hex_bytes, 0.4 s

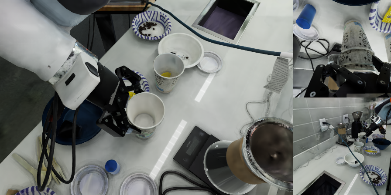R -7 420 169, 64 75 -16, 22 3 98, 88. Camera 540, 0 89 46, 100 0 0

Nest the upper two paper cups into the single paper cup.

8B380783D80888A7F9006
